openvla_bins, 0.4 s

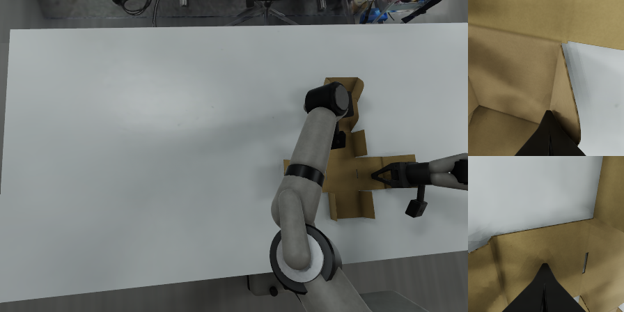R 425 60 642, -46 13 88, -89 -2 -46, 0. L 269 -135 645, 17 -9 98, -97 15 18, 0. Camera 624, 7 -13 -99

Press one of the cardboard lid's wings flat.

128 128 128 128 128 128 0 115 129 133 127 128 129 0
